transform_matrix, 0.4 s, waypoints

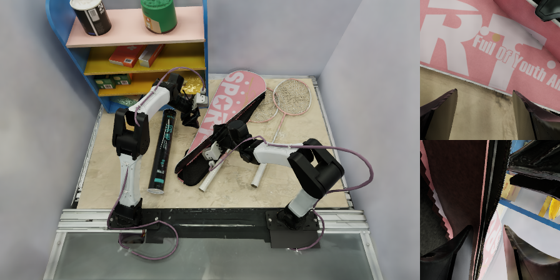R 354 -14 101, 53 66 -54, 32 43 84, 32. L 423 67 85, -4 -76 -65, -100 1 5, 60. Camera -166 10 954, 49 0 -87, 1 -100 0
right matrix: -0.787 0.324 0.525 0.354 0.617 0.428 0.660 -0.014 -0.011 0.843 -0.537 0.101; gripper: 0.032
left matrix: 0.028 -0.999 -0.041 0.423 -0.655 0.013 -0.756 0.067 0.755 0.048 -0.654 0.085; gripper: 0.060

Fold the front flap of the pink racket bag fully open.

right matrix: -0.777 0.340 0.529 0.367 0.629 0.418 0.655 0.000 0.002 0.842 -0.539 0.101
left matrix: 0.029 -0.999 -0.041 0.423 -0.654 0.012 -0.756 0.067 0.756 0.049 -0.653 0.085
